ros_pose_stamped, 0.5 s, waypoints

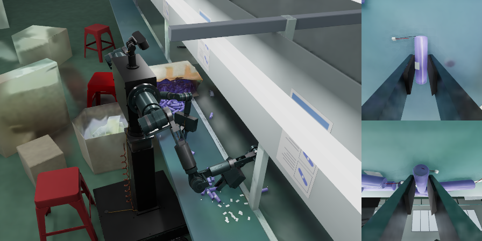R 293 -480 21, -63 8 -78, -13 -99 0, 17. L 287 -9 22, -17 -11 -98, -54 84 0, 18. Camera -340 -1516 1269, 31 77 -56, 93 -37 0
right_pose: {position: {x: 0.2933, y: -0.4799, z: 0.0214}, orientation: {x: -0.940, y: 0.062, z: 0.334, w: 0.020}}
right_gripper: {position: 0.0173}
left_pose: {position: {x: 0.2871, y: -0.0092, z: 0.0217}, orientation: {x: 0.280, y: -0.955, z: 0.027, w: 0.099}}
left_gripper: {position: 0.0176}

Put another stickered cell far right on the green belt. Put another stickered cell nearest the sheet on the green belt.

right_pose: {position: {x: 0.3388, y: -0.4627, z: 0.0635}, orientation: {x: -0.927, y: 0.172, z: 0.329, w: 0.058}}
right_gripper: {position: 0.0000}
left_pose: {position: {x: 0.3305, y: 0.0013, z: 0.0618}, orientation: {x: 0.399, y: -0.910, z: 0.042, w: 0.099}}
left_gripper: {position: 0.0000}
